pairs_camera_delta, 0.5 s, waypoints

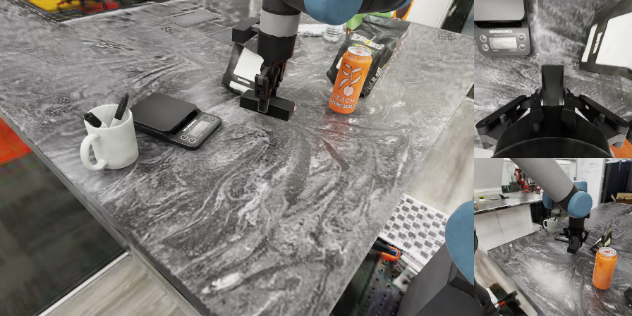R 70 -132 707, -7 76 65, 44 -56 70, 41. Camera 416, 6 -76 -65

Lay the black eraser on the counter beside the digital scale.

position x=+4 y=+0 z=-45 rotation rx=+0.0 ry=-0.1 rz=+0.1 grip=-40
